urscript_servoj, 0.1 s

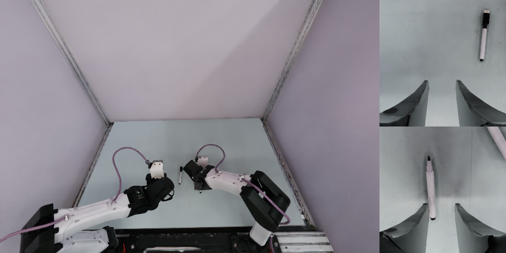R joints 46 99 57 -31 21 41, 255 -98 29, 45 -6 -89, 0 -100 6, 34. L joints -59 74 43 -25 -45 -44, 234 110 117, 81 2 -59, 1 -100 -2, 34. Camera -86 -54 864, 68 2 -74, -1 -100 -3
servoj([0.8012, 1.7340, 0.9957, -0.5439, 0.3622, 0.7170]) # right
rq_move(159) # right
servoj([-1.0317, 1.2964, 0.7559, -0.4344, -0.7844, -0.7749]) # left
rq_move(161) # left

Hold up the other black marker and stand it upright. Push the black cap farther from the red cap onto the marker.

servoj([0.7555, 1.5971, 0.9857, -0.6251, 0.3259, 0.7106]) # right
servoj([-1.0486, 1.3353, 0.7805, -0.4363, -0.7939, -0.7994]) # left
rq_move(159) # left
